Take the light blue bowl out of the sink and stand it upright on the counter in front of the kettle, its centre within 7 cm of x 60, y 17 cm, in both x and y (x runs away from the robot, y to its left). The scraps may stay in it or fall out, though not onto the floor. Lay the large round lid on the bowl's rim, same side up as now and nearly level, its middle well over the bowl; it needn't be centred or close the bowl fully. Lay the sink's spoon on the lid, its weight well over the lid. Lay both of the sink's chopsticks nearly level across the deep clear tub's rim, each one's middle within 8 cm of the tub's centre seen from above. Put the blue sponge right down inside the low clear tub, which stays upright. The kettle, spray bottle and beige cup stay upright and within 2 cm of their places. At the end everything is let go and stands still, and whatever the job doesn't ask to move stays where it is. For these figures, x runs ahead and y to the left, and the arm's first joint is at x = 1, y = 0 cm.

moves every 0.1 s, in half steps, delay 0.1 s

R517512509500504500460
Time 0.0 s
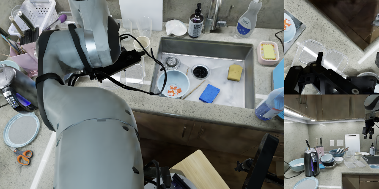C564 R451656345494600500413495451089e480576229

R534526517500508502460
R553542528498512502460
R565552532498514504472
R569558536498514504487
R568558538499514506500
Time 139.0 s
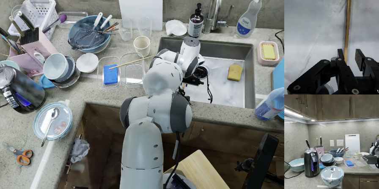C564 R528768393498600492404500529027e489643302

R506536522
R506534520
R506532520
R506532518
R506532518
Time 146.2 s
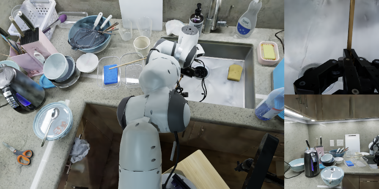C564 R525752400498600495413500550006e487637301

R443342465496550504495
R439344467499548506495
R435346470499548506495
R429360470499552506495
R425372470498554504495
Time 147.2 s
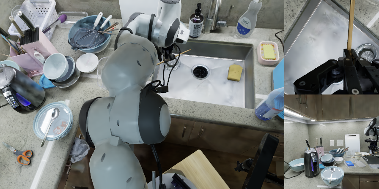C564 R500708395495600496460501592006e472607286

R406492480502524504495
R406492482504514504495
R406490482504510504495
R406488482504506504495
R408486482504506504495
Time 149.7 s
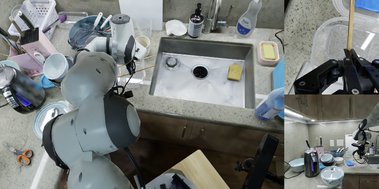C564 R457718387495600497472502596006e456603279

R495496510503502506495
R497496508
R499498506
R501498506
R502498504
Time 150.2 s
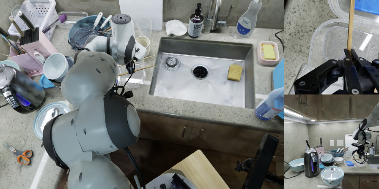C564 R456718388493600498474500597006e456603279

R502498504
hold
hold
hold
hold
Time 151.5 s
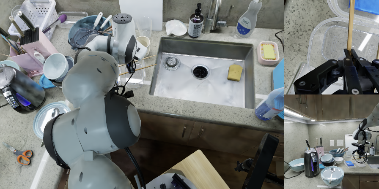C564 R457717388492600498473500596006e457603280

R500500498500500500521
R500500498500500500510
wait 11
R500478498
R500458498
R501422494
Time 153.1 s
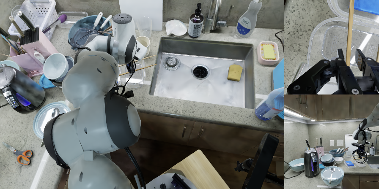C564 R456717388492600498473500596027e457602279

R503390488
R510368471500502498540
R516362454499502494540
R519370436499502492540
R519382422499502492540
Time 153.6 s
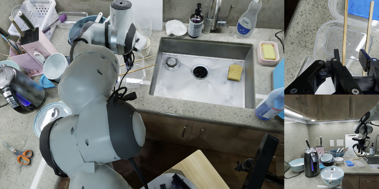C564 R456699387489599498472498596046e460596273

R519408420499502492537
R517426424499502492524
R515456444499504492512
R515478461499504492500
R514496475497504492500
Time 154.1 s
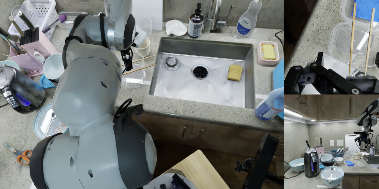C564 R457682378489599499472498596089e465587262

R515502483497502490500
R513502487499502490500
R513500489499502490500
R509498491499502492500
R505496494
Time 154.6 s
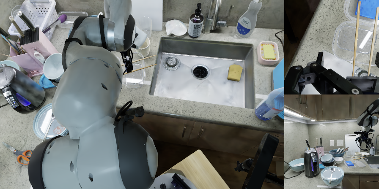C564 R458683376491600498473500596089e465586260

R504496496
R502496496
R502496496
hold
hold
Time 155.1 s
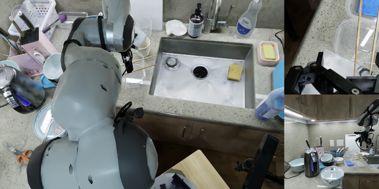C564 R459682375493600498473500596089e465586260

hold
hold
hold
R498502504
R498502504
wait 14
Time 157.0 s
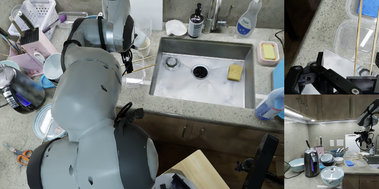C564 R459682375493600498473500596089e465586259

hold
hold
hold
hold
hold
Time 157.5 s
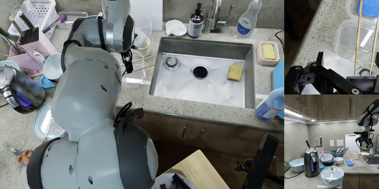C564 R459683375493600498473500596089e465586259

done
